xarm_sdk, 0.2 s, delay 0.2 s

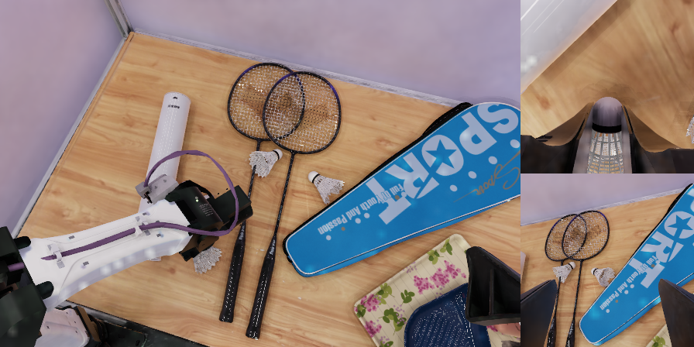R 256 -243 381, 97 16 -17, 9 -93 -36, 87. L 233 185 35, 15 44 -89, 85 -51 -12, 22. Camera 145 6 745, 36 10 -93, 28 -96 0
right.set_servo_cartesian([256.1, -243.3, 380.8, -114.5, -66.5, -58.0])
right.set_gripper_position(850)
left.set_servo_cartesian([233.4, 185.3, 34.8, -172.6, -26.8, 55.4])
left.set_gripper_position(214)

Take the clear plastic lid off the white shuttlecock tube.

right.set_servo_cartesian([256.1, -243.3, 381.0, -114.4, -66.5, -58.1])
left.set_servo_cartesian([237.7, 190.4, 23.7, -174.1, -29.5, 56.6])
left.set_gripper_position(116)
